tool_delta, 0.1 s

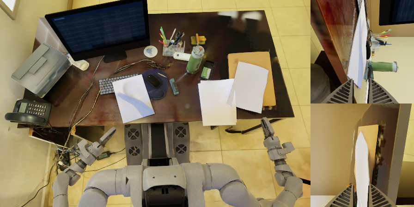R 660 1141 282, -7 18 98, 12 98 -17, 22. L -258 1153 226, 62 14 77, 9 -99 11, 25. Camera 1200, 0 95 33, 100 0 0

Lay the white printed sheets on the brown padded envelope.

R498502490499500501501 L500500500500500500501
